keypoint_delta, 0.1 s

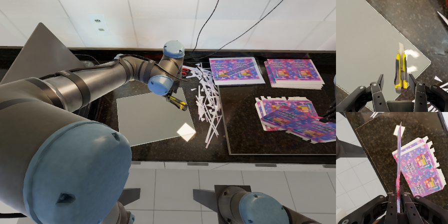R 598 515 225, 0 100 -1, 44 1 90, 9. L 21 678 430, -1 100 3, 58 -1 81, 60. Camera 771, 0 90 44, 100 0 0

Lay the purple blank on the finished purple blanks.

R529527558504500507497500492 L524522512501501500505498486
